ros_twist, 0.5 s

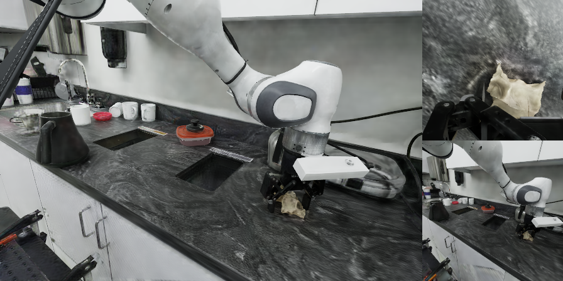R 523 -459 11, 0 0 -100, -68 74 0, 88. Camera 46 -507 348, 80 48 -36, 53 -84 7

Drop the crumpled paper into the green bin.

twist: {linear: {x: 0.000, y: -0.001, z: 0.000}, angular: {x: 0.00, y: 0.00, z: 0.00}}
gripper: {position: 0.088}
